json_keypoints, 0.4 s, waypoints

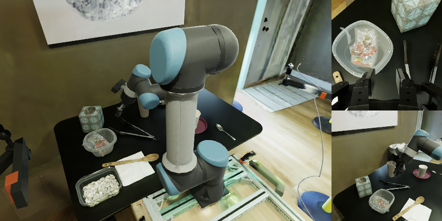R 495 202 243, 35 35 -87, 71 -71 0, 30. Camera -355 387 852, 72 -39 -58, -47 -88 1
{"arm": {"points": [452.9, 159.5, 347.0, 477.7, 219.6, 243.1, 512.8, 184.2, 243.0]}}

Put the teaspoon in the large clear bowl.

{"arm": {"points": [411.3, 34.3, 441.2, 435.9, 94.3, 337.2, 471.1, 58.9, 337.0]}}
